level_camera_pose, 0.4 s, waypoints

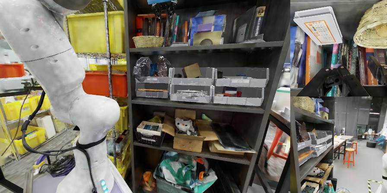R 125 -245 809, 23 67 70, -95 -1 32, 42. Camera 672, 0 28 96, 100 1 0
R531439452523567570405499532042

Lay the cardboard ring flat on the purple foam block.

R499445465524571566406500533027
